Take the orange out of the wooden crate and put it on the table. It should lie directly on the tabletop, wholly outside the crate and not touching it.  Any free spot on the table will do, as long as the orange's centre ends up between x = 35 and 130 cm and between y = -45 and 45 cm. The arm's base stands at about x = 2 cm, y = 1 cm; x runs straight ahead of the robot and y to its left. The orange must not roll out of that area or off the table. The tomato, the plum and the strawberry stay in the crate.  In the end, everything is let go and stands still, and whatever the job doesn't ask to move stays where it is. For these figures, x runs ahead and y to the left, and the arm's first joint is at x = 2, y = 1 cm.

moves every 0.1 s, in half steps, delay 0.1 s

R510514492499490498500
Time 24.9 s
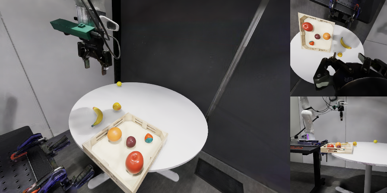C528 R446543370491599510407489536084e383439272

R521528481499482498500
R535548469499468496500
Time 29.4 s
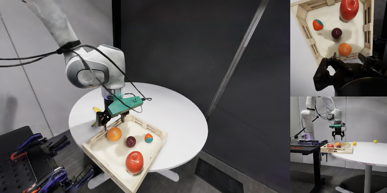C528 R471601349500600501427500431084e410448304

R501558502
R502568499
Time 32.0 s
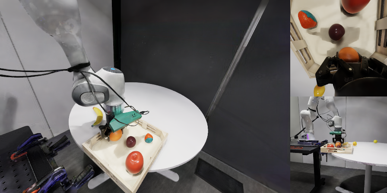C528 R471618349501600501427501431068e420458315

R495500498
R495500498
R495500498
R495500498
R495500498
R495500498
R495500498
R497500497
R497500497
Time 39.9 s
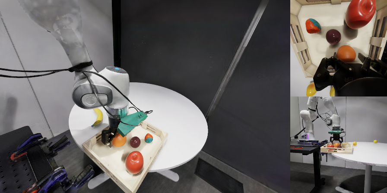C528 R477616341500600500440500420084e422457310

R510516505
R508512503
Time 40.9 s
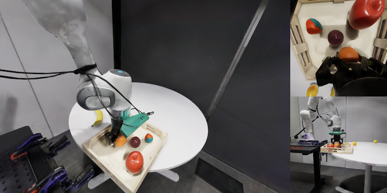C528 R479618342500600500440500420067e424459312

R497496497
R497496497
R497496497
R497496497
R497496497
R497496497
R497496497
R497498497
R497498499
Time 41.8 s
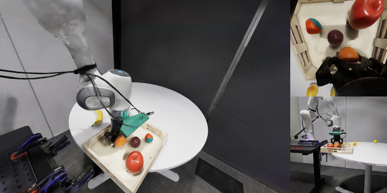C528 R478618342500600500440500420066e424459312

hold
hold
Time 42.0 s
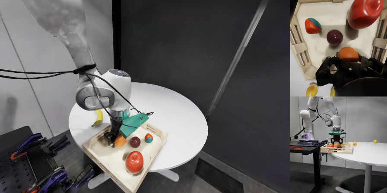C528 R478618342500600500440500420066e424458311

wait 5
R500478500
R500456500
R501414504
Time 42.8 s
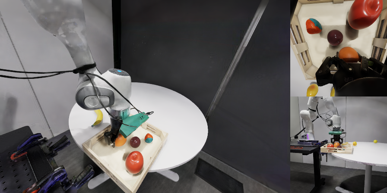C528 R479617342500600501440501420066e423457311

R501378504
R515366527
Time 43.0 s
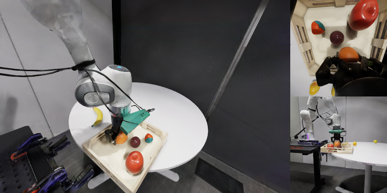C528 R480612343501600502441502419066e421455309

R528368549
R538402565
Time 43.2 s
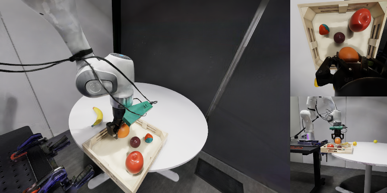C528 R481603345501600502441503419066e416451305

R550438573495504504490
R555468571493504503490
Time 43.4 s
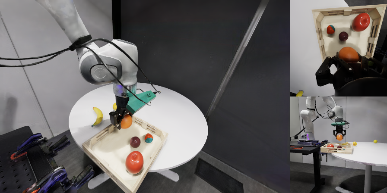C528 R484594350501600504441504419066e412448302

R562492573491504504490
R565508576491502504490
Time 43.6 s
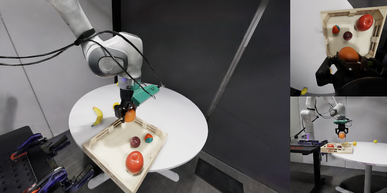C528 R488589357501600505441505419066e413449303

R569516579491502504490
R570522582491502504490
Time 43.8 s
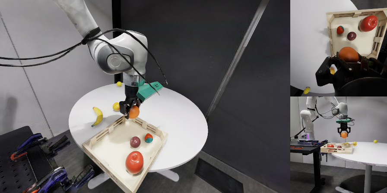C528 R493588362502600504442504419066e415451306

R570522587491504504490
R570522587491504504490
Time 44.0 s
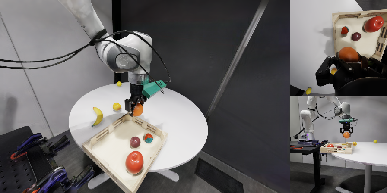C528 R497588367502600504442504419066e418454309

R570524589491504504490
R570526589493504503490
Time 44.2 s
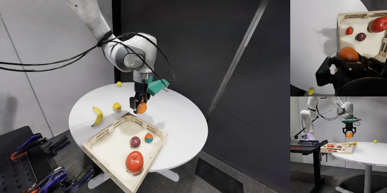C528 R500588372502600504442504419066e420456312

R568530587493504505490
R567540586493504505490
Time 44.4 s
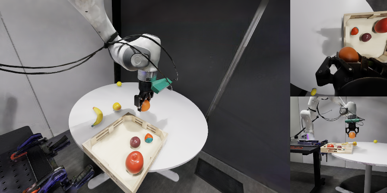C528 R505588378502600504442504419066e423460315

R566552584493504505490
R564560583493504505490
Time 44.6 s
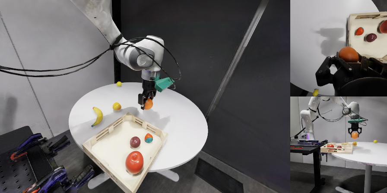C528 R509589383502600503442504419066e426465319

R558578574493504505490
R551592566493504505490
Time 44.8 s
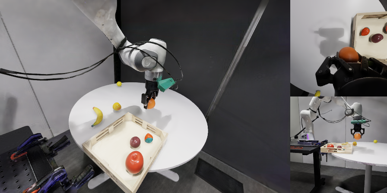C528 R514593390502600503442503419066e430472323

R546600559493504505490
R536602544495506504490
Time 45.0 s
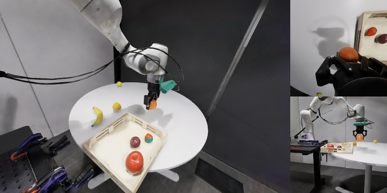C528 R517597393502600502442503419066e432477326

R526596533495506504490
R517584521495504504490
